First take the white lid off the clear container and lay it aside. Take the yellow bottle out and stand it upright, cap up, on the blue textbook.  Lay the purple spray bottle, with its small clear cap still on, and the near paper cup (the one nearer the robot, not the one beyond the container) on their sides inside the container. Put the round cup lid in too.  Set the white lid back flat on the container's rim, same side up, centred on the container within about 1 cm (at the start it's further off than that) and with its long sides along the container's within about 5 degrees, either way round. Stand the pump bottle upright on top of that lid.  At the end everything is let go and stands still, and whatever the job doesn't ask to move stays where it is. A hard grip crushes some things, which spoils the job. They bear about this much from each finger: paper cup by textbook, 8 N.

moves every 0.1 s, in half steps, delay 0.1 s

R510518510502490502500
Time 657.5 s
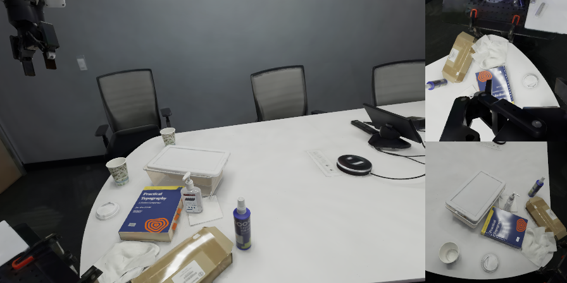C528 R390521394504595468407515534088e369451298

R518536522503482503500
R537570543505464505500
R554596559506452508500
R568620573508440510500
R574634580508432512500
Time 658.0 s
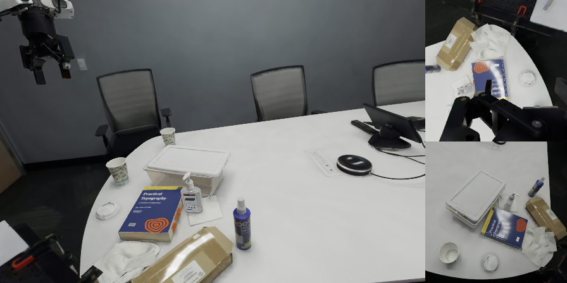C528 R394530400506596472402512519088e370451302

R577640585508428512500
R579640587508426512500
R578638589510424512500
R580636590510424512500
R580636590510424512500
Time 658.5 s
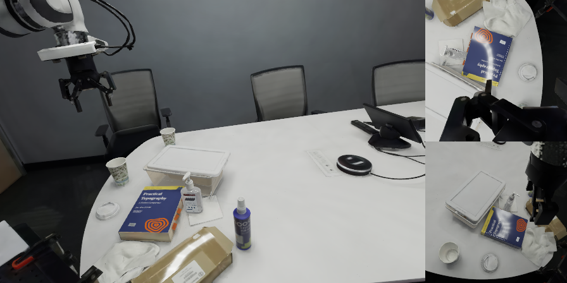C528 R407557415509598481403504475088e378453316

R580636592510424512500
R581634596510424512500
R582634602510426512500
R583634607511426513500
R584636609511424513500
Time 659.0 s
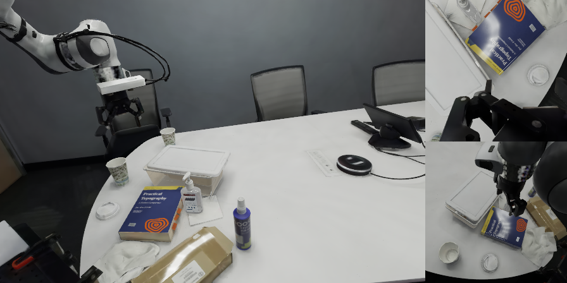C528 R419583429507599490425499434088e389462333

R582636609511426513500
R580634608512428511500
R565624594510442510500
R550616581508456508500
R532606560507472506500
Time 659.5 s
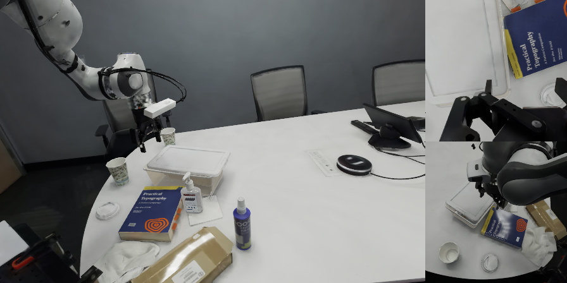C528 R432608443502600497458498409088e403477348

R521598546506484501500
R513576536506490501500
R510558529504494499500
R511530525504496499500
R513510523504496499500
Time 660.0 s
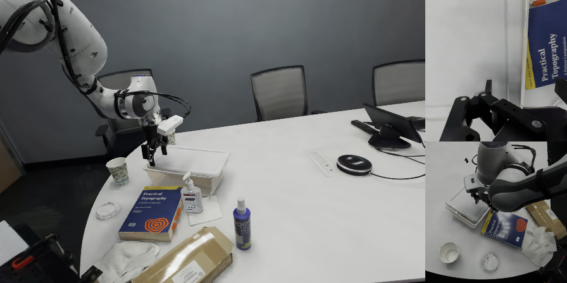C528 R433625447499600498465498406087e409490355

R514498521505496497500
R512494519505496497500
R511494517
R511496515
R508496512
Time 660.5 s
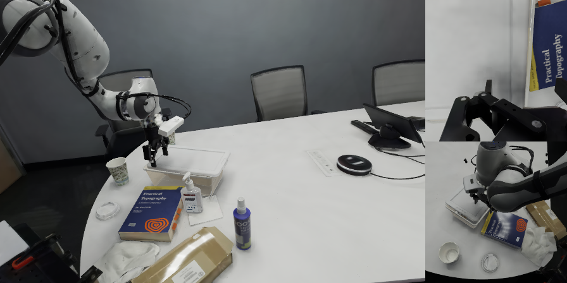C528 R434625448500600499466499406087e409491356

R506500510
R503502505
R502504502
hold
hold
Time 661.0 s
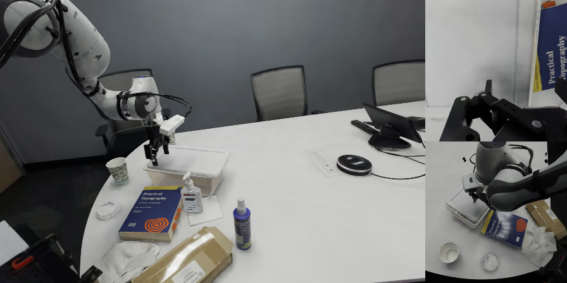C528 R435625449501600500467500406087e409492356

hold
hold
hold
R499510494500502500460
R500522490500502500460
R499532485500502500462
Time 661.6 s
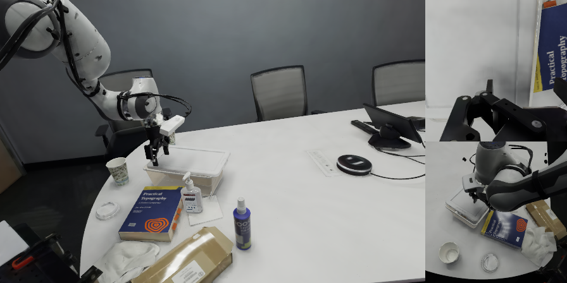C528 R435626450501600500467500406080e410492357

R500540482500504500472
R500530484500504500481
R499518485500504500491
R499506487
R500500490
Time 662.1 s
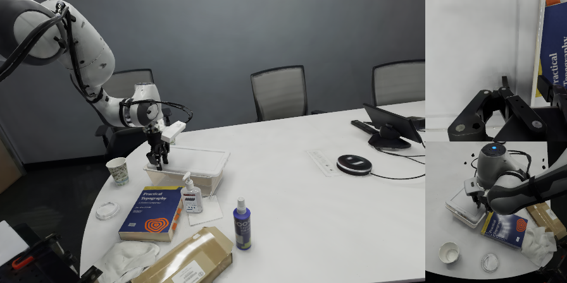C528 R435631448500600500467500406047e411495357

R498498489498502498460
R498496489498502498460
R498498489498502498460
R499498487498502500466
R498496489498502500475
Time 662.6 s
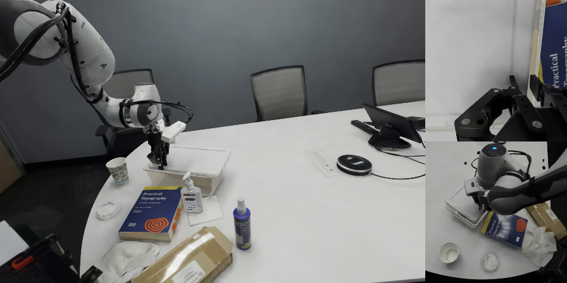C528 R435631448500600501467501406025e411495357

R498496491498502500475
R498470491498502500475
R499444494
R504418493
R508400490
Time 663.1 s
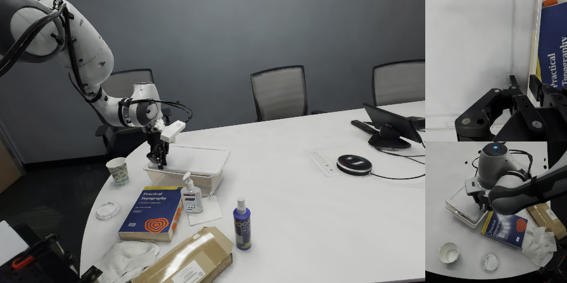C528 R435629448500600501466501406024e411493356

R536410475
R562430461
R595458443
R617480434499496506490
R628492430500494508490
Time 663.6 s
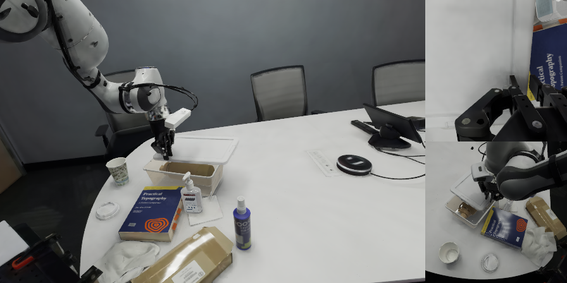C528 R447617442504600500464501407024e411486350

R632496433500494508490
R631494437500494508490
R629494445500494508490
R631494454503494507490
R636498459503494507490
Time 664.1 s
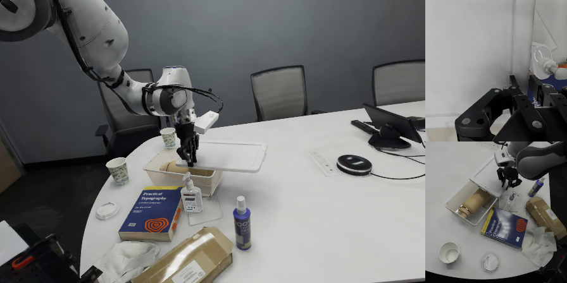C528 R473617426503600499464500407024e421486342

R640504462503494507490
R644508462502494509490
R646510463502494509490
R650512464504494509490
R638528469505494507490
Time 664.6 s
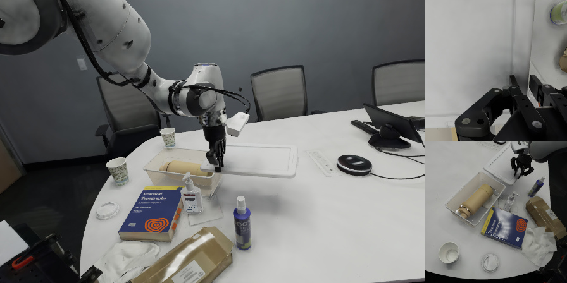C528 R499616412504600497465499406024e429491337

R626544475506494508490
R588576491506494508490
R554600506505494507490
R525618518505494507490
R510626527505494505490
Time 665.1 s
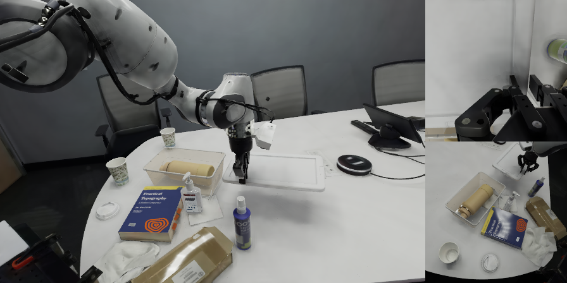C528 R516625403502600497465498406024e437502335

R510626529505494503490
R512624527506494501490
R517612524506494499490
R519602523504494499490
R522584521505494497490
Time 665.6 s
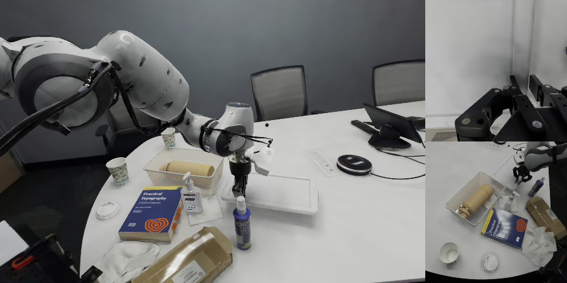C528 R513646404499600498466498406024e440516338

R524568522505494497490
R524558522505494497490
R524552520505494497490
R524538520503494497490
R523526517503494497490
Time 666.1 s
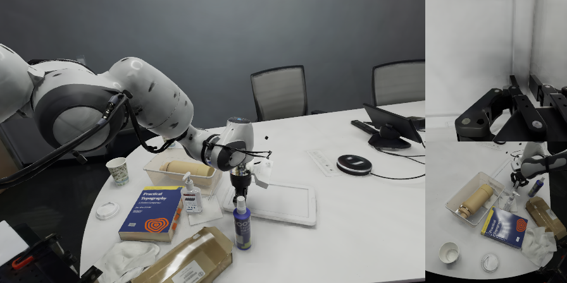C528 R513657404499600498466498406024e441525339

R521516517502496498490
R521510517504496499490
R519508515504496499523
R515510514502496498523
R513508513502496500523
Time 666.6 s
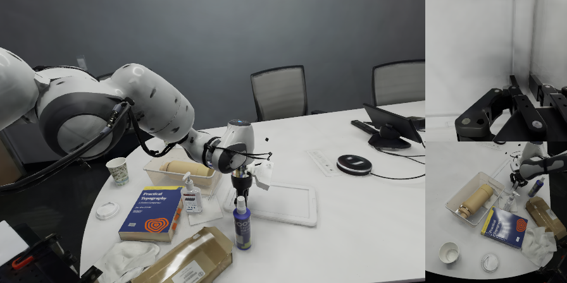C528 R514659405500600499467499406028e441528339

R512504511502498500515
R510500508502498500506
R505498505
hold
hold
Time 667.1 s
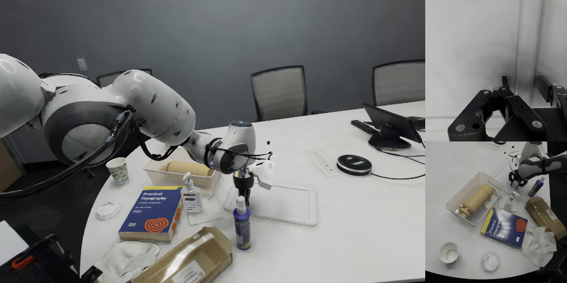C528 R516660407501600499469500405047e441532340

R496498499
R496498499
R496498499
R496498499
R496498499
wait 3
R496470499
R496440501
R495392513
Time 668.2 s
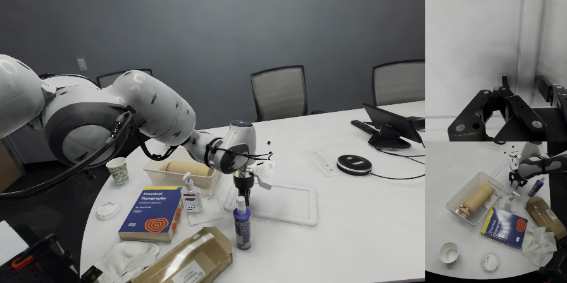C528 R516659407501600500468500405047e441531340

R491348521500502502500
R485316529498504502500
R478302534498506502500
R451314544498508502540
R429334554498510500540
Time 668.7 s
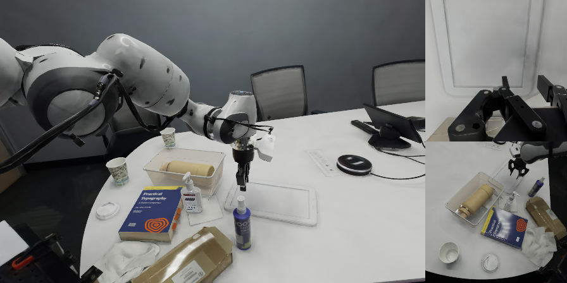C528 R517634416500600502469502405048e439518340

R390384563498510500538
R363424572498512498529
R343466571498512498520
R339492571499512496511
R343504571501512494500
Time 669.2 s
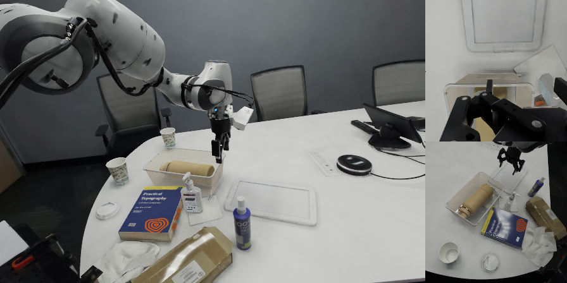C528 R497616432499600503466502406086e431502344

R347506570504512493500
R353502570504512491500
R357498571504512491500
R359496573505512489500
R360496575505512489500
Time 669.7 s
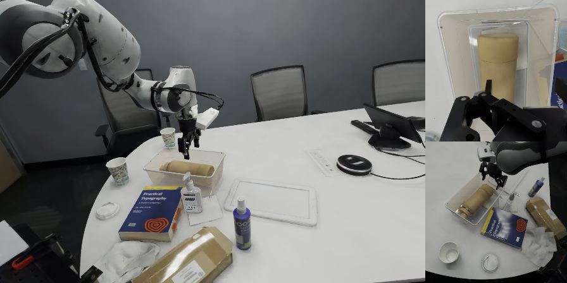C528 R466620450498600505462504408087e421499352

R362498578507510489500
R363500580507510489500
R385522573507510489500
R407544567507510489500
R452578549507508489500
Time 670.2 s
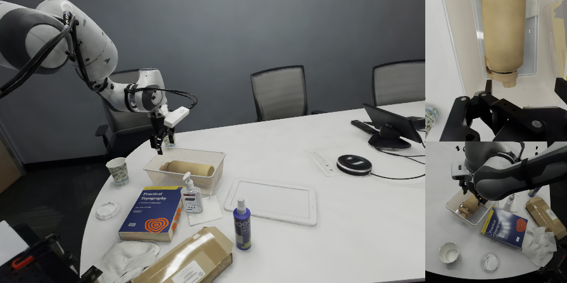C528 R436621465500600507459506409087e411499360

R489604539504508491500
R518608531504506491500
R530602529506506491500
R532568530506506491500
R526536528506506491500
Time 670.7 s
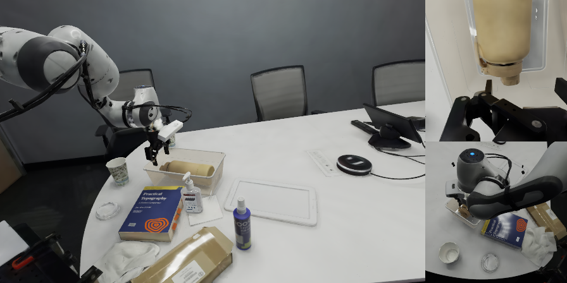C528 R430638468500600507458506410087e408509365

R523510528506504491500
R519496525507504489500
R518494520504502491500
R515496516504502491500
R514500511504502493500
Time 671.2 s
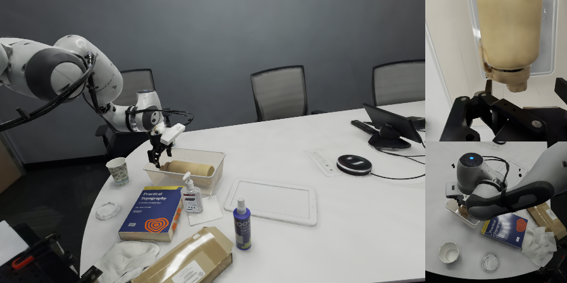C528 R431640470501600508457508410087e409513367

R508504508501502494500
R505504503
R502504500
hold
hold
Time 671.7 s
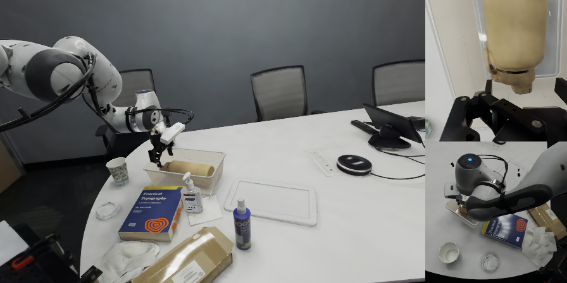C528 R432641472505599509457510410087e408515367

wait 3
R500522500
R502544502
R503564505
R504578509
R503574513
R505564515
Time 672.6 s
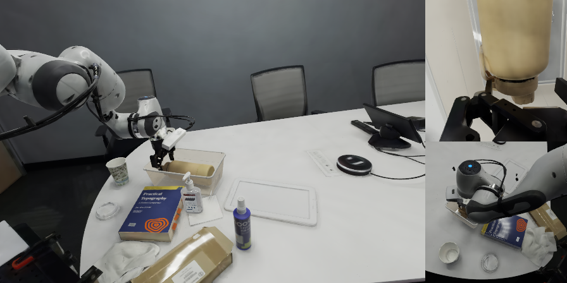C528 R433649471504600508456509411087e408520368

R505540515
R505520513
R504504511
R504498509
R503496507
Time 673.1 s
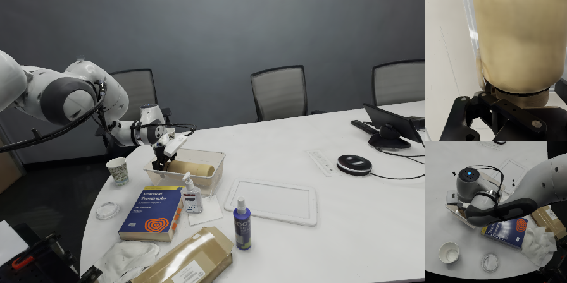C528 R433655472504600509456510411087e407527369

hold
R500500500500498500460
R500502498500498500460
R500502498500498500460
R500502498500498500460
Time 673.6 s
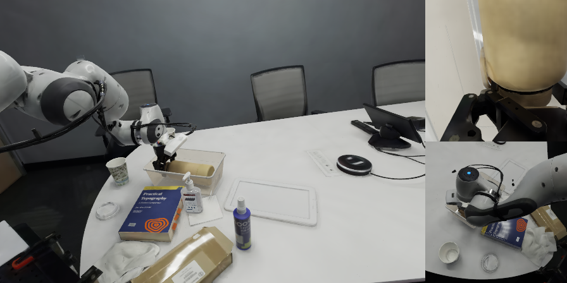C528 R433655473505599509456510411070e407528370

R498500500500498500460
R498500500500498500460
R501476496498500502460
R503450495493500505490
R504414491488500506490
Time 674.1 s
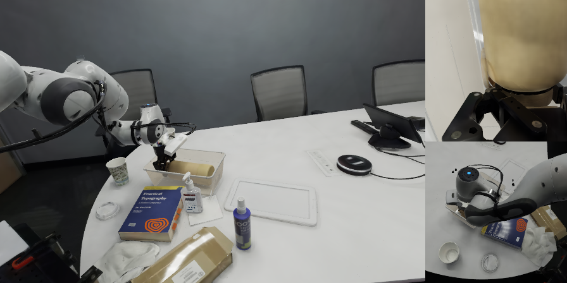C528 R433655473505599509457510410065e407527370

R507378487484500509490
R510352484481502510490
R511338478481502512490
R515338471483502513490
R518344465485502511490
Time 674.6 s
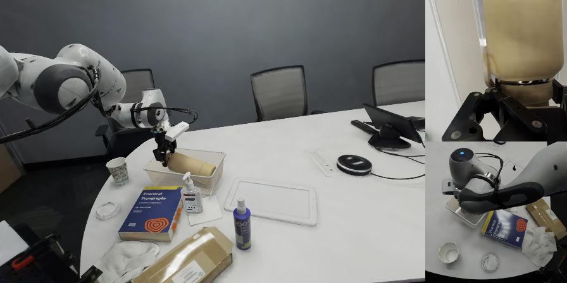C528 R437639472503600500457501410065e408520368

R530352459490500510490
R539358455492500508490
R536356457494500509490
R528352457494502507490
R508340463496502507490
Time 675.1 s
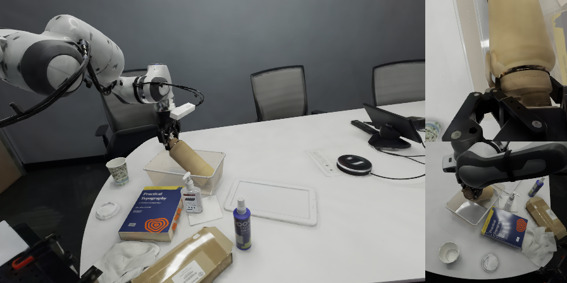C528 R446617468501600495457496410065e410509364

R492330472496500507490
R479324475498500508490
R475320476499500506490
R469326462
R467332447
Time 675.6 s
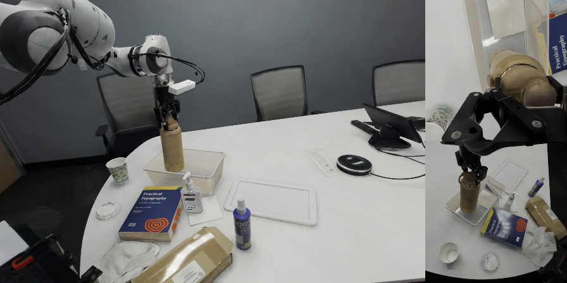C528 R448592467500600495456496410065e409497359

R449362417497500505490
R429392388497500505490
R412428361497500505490
R401452345
R397468336
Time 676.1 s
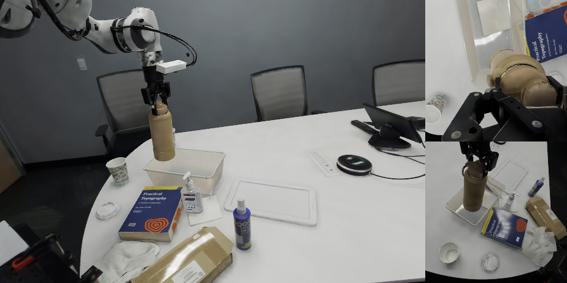C528 R441574458499600495457495410065e405481350

R397474329
R402480324
R409484322
R427498324
R444512328
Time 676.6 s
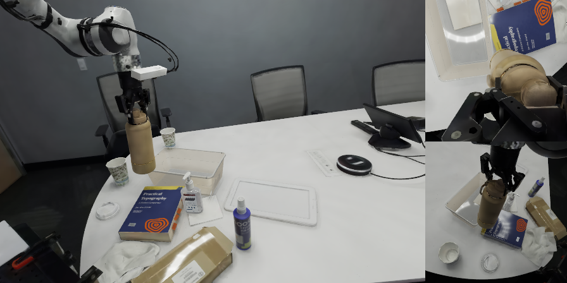C528 R425574436497600493458492410065e396464333

R469530335
R488544344
R502554355
R508556362
R510546381
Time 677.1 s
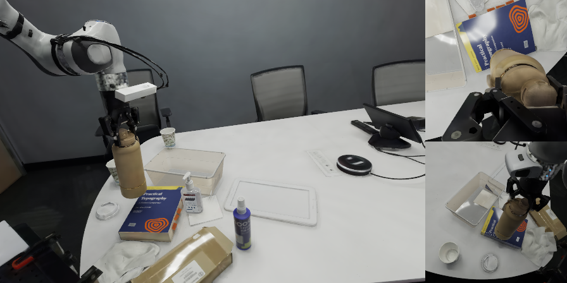C528 R422584412497600493458492410065e388456321

R508534399
R502510429
R498492454
R494480472
R494476480
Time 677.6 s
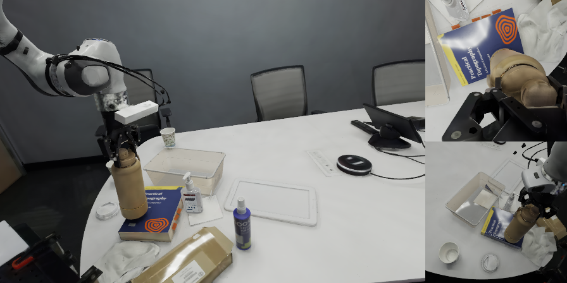C528 R424593399497600493457492410065e388455318

R496476483
R494478480
R496480483
R499482487
R499486494
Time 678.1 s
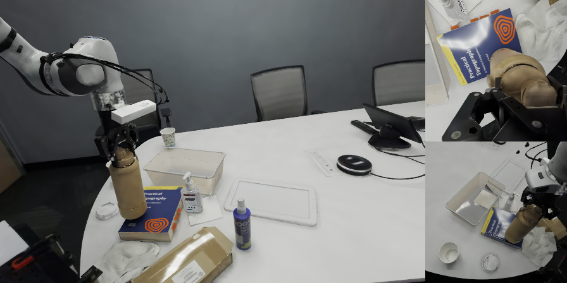C528 R423591397497600494457493410065e385454316

R500492500
hold
R501504504
R501506504
R501506504
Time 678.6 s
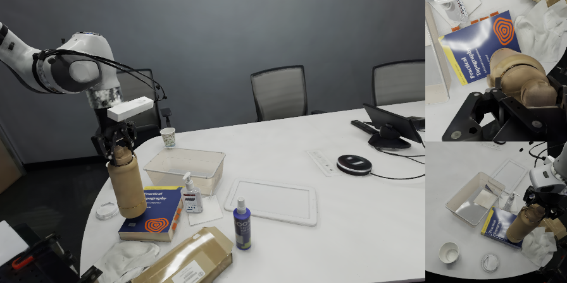C528 R423589396499600495457495410065e383453314

R501506504
R501506506
R501506506
R501504506
R501504506
R501502504
R503500505
R503498505
R503496505
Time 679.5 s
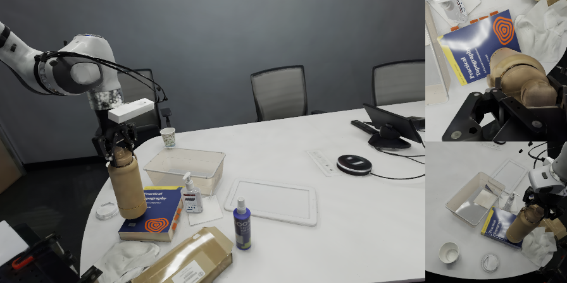C528 R423590397498600495457494410065e384453314

hold
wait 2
R499500496
R499500496
R502516490495500493490
R508532483493500486490
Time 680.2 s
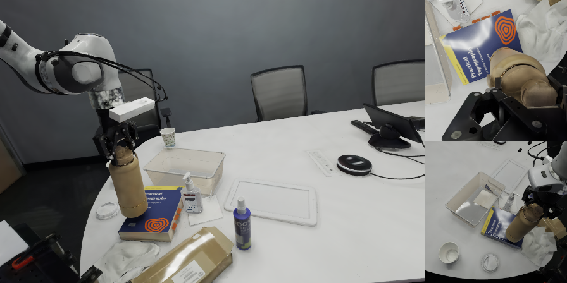C528 R423590397498600495457495410065e384454315

R508542483491502484490
R505546487495502487490
R500546492498504489490
R497542495500504492490
R498530498501504494490
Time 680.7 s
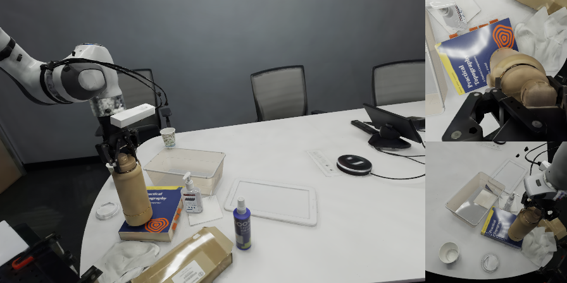C528 R425596395504599490457493410065e387455318

R498518498501504494490
R499510496503502495490
R499510496
R499510496503502495522
R499510496503502495522
